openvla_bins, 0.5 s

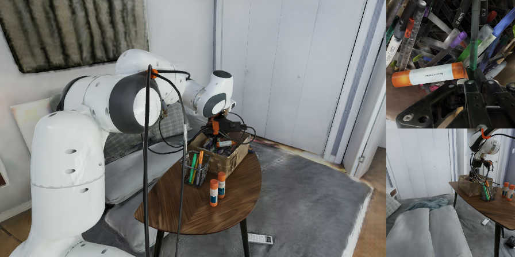R 98 56 989, -1 72 69, -100 4 -6, 8. Camera 603, -2 -88 -47

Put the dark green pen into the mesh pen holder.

127 115 138 128 128 128 0
